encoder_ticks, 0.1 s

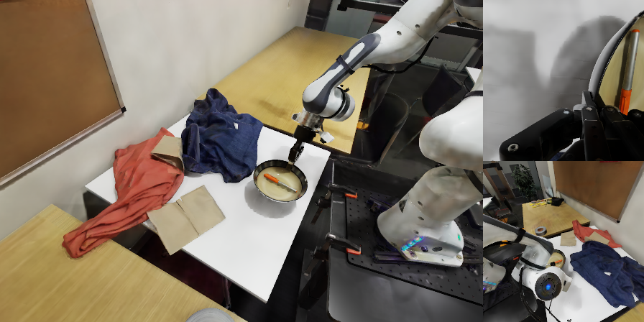R joints -86 33 42 -143 11 153 -41, 362 -188 86, 14 48 -87, 25 83 50, 4. Camera 408 506 719, 15 -71 -69, -96 -28 8
1072,2424,2522,424,2170,3788,1582,4

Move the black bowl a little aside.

1049,2438,2490,480,2143,3720,1540,0
